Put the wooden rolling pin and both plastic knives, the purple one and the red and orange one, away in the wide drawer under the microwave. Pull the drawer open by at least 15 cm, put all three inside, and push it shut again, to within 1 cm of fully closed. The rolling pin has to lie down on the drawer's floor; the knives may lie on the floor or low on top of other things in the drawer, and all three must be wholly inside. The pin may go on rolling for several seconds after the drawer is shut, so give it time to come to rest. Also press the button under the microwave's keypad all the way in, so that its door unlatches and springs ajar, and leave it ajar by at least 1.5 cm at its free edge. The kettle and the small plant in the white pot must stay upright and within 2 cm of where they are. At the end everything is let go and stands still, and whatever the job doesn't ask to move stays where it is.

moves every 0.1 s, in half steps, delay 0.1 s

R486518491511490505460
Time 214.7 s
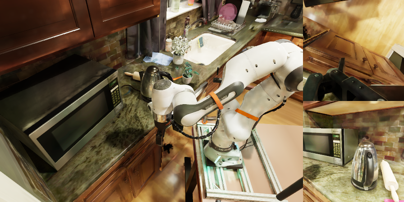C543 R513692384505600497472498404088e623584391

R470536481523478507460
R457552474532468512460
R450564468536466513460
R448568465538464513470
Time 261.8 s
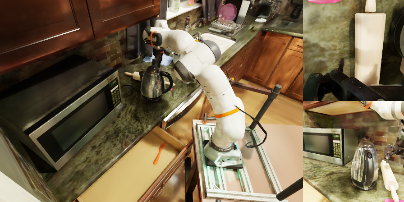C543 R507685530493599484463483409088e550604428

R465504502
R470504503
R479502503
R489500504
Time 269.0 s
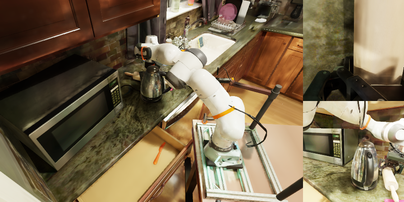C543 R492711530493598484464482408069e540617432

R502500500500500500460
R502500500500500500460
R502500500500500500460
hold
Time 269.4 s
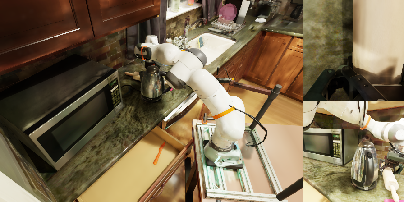C543 R492711530493598484464482408064e540617432

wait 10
R506470499501502502490
R515440499501504504490
R532398495502506511490
R544360486503508515490
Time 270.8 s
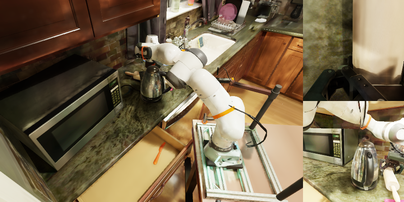C543 R493710531493598484464483408064e540617432

R556332470503508521490
R544364461502504519490
R545368447501504521490
R546374435501500521490
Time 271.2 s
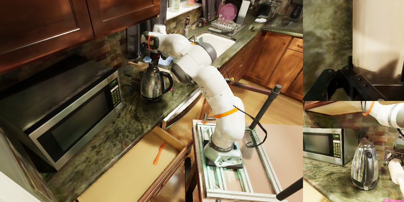C543 R501691533486598487461483409064e548605428

R554366428503500521490
R556356417507494524490e662386421
R557354406508492527490e703388424
R552360391510488529490
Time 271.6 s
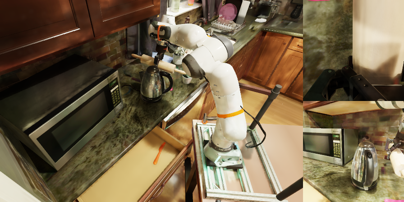C543 R510673526481598490464483408064e562593420

R545370377508484528490
R533388360509478531490
R523394349511474533490
R505414382509482533490e727508467
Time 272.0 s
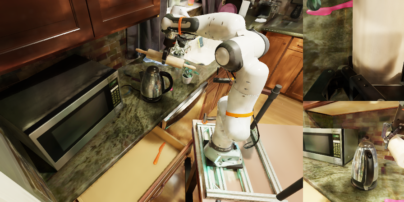C543 R520657513480598492473487405064e591583412

R497426390509484531490e687520465
R496446401511486523490
R496466401513486515490
R490478420511490513490
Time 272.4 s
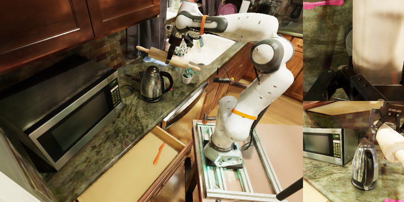C543 R523648499472596492484487402064e615583408

R486488419512492511490
R485496416512490511490
R482502408512490509490
R483500424510492511490
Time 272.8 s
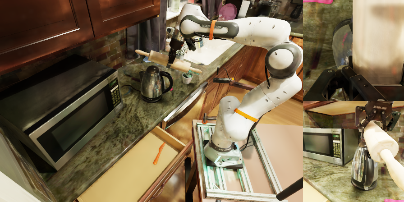C543 R523647485471595494493491401064e627586403

R479506423510492511490
R479512423512492509490
R475518414512490509490
R477514429510492509490
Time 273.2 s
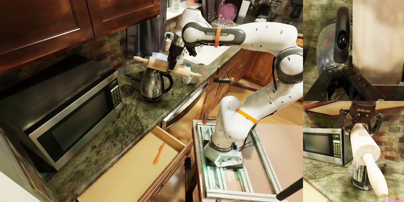C543 R522649473471596495500494400064e634589400

R476518429510492509490
R474522428512490509490
R471528421513488507490
R474522436511492507490
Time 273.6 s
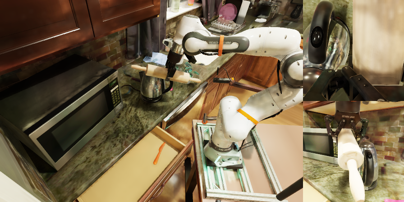C543 R519654462472596496508498400064e638591398

R472524434510492509490
R468526433510490509490
R464532424512488509490
R468524435510490509490
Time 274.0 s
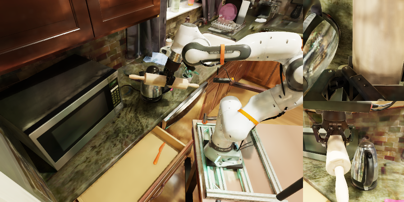C543 R517660452474596498515502401064e640592396

R467526431508490508490
R465526428508488508490
R461532421510486509490
R465524437508490508490
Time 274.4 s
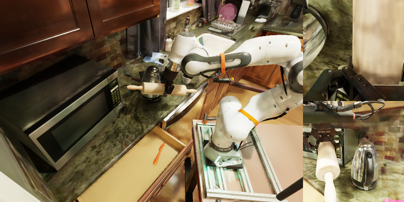C543 R514666442475597499522505403064e641593395

R464526434508490508490
R462528432508488508490
R460534423508486508490
R464526436506490508490
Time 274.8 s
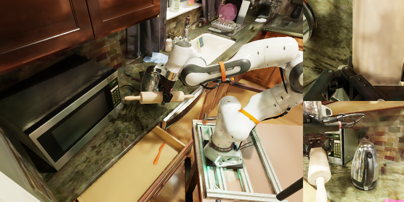C543 R511672433476597501529508405064e641593396

R464528434507490506490
R460532435509488506490
R455538428509486506490
R459532439507490506490
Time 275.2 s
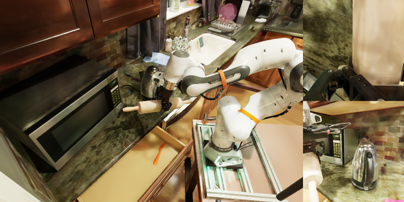C543 R509678423476597502537511408064e640592398

R457534437507490504490
R456536434507488504490
R452542425507486504490
R457534437505490503490
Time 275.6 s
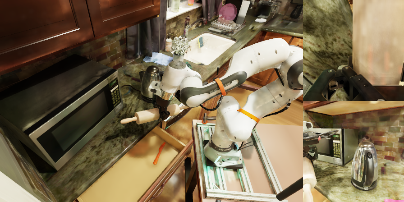C543 R505685414477597504544514411064e635589399

R457536437505488503490
R456538434505488503490
R454544426505486503490
R459536437505490503490
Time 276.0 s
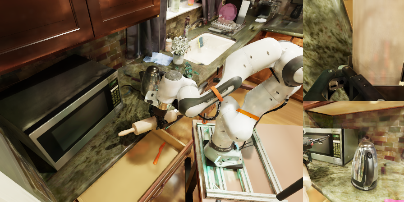C543 R502691405479598505550516415064e627586400

R458538433505488503490
R457540430505488503490
R452542423505486503490
R456532434503490503490
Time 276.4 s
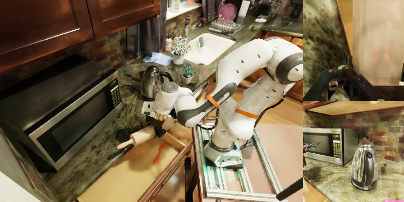C543 R499699396480598507557517420064e618583399

R452534431503490503490
R448538431503488503490
R446544422505486503490
R452536433503490503490
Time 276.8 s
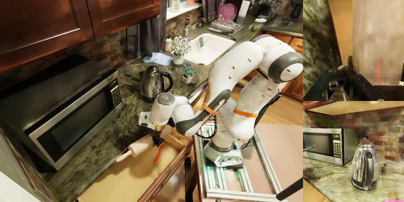C543 R496706388481598508563519425064e608581397

R450540431503490503490
R446542430504488501490
R442548423504486501490
R448540432501488502490
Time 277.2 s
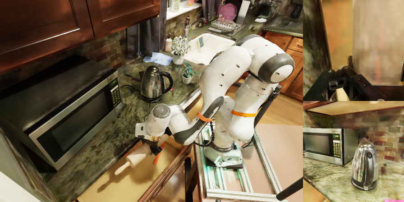C543 R493713379483598511569520430064e596580394

R444546432500488502490
R442552433500488500490
R438558430502486500490
R444546440502488500490
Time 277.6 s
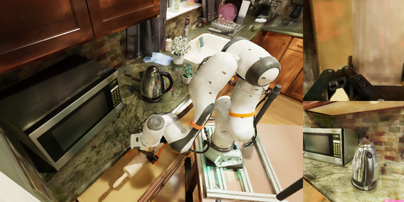C543 R488720372484598511574519436064e583581391

R444552440500488500490
R440558439500486500490
R436564438500486500490
R445554446500488500490
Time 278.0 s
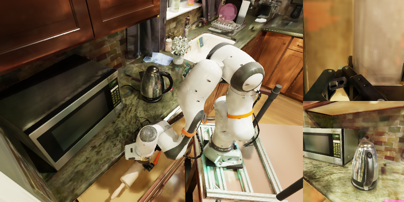C543 R483729365486598512580518443064e570585388

R446560448498490500490
R450562451498490501490
R451560454500490502490
R456556459500490502490
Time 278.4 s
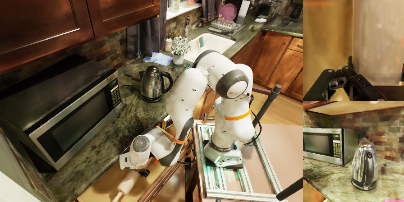C543 R477738360488599512584516448064e559590385

R465536467499494504490
R469530474
R473524482499500506490
R477522484499500506490
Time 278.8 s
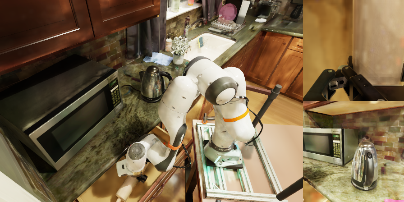C543 R475745357490599512586515451064e551595383

R481520485499500506490
R481518485499500506490
R483516486499500506490
R483514486498500508490
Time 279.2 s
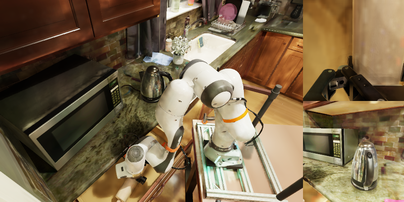C543 R474749356490599512587515452064e548598382

R483514486498500508490
R485508486498502508490
R487502487499502506490
R489498487499502506490
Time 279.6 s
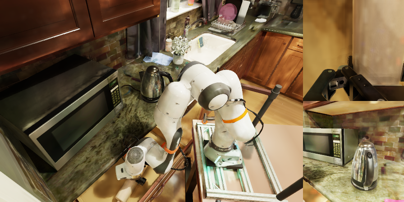C543 R473752356489599512587515453064e546599381

R490498489499502506490
R490498489499502506490
R490498489
R492498490
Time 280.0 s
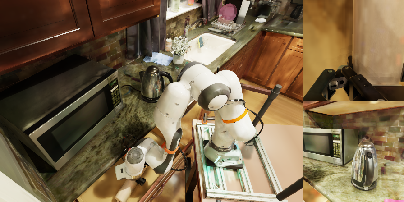C543 R472752356489599512586516452064e546600381

R494496492
R497496497
R498498501
hold
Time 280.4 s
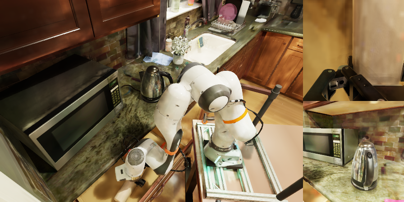C543 R471752354487598511586517452064e546600380

hold
hold
hold
hold
R502498499500500500517
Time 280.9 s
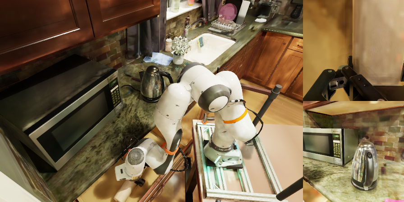C543 R471752355487598512586517452064e546600380

R502498499500500500517
R502498499500500500517
R504500501500500498511
R508504502
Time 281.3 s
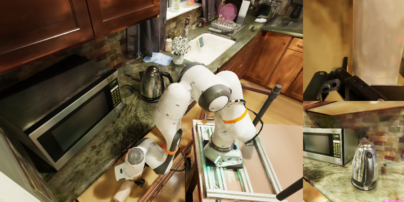C543 R470751354486598511586518452080e546600380

R510506502
R510506502
R510506502
R510506502
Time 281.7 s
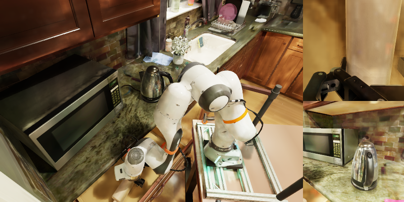C543 R470751354486598511586518452081e546600380

R510506502
R510506502
R506504501
R505472503
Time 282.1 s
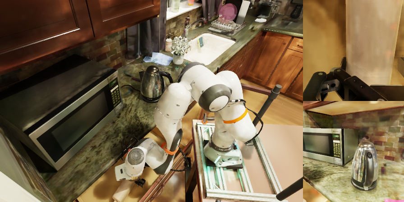C543 R471751354487598512586517452081e546599380

R503438505
R507396512
R515360522
R536342539498498500500
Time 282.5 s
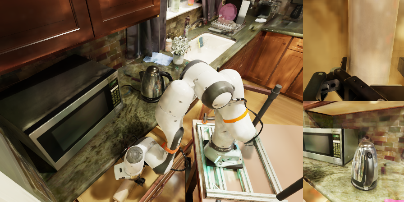C543 R471745354488599512586516451081e550596382

R555336554496496499500
R576350571497496497500
R589364584497494497500
R592392583497494497460
